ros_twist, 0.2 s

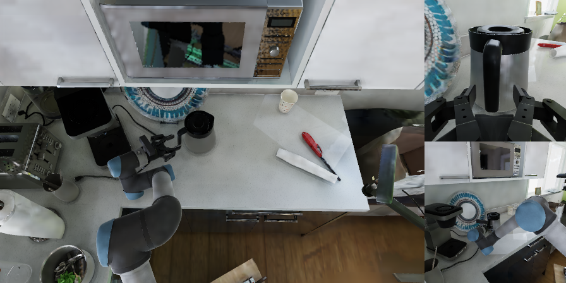R 742 172 109, 56 -78 -28, -81 -58 1, 52. Camera 176 0 1220, 46 0 -89, 1 -100 0

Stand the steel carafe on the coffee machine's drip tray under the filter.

twist: {linear: {x: -0.009, y: 0.004, z: 0.044}, angular: {x: -0.08, y: -0.03, z: -0.07}}
gripper: {position: 0.053}
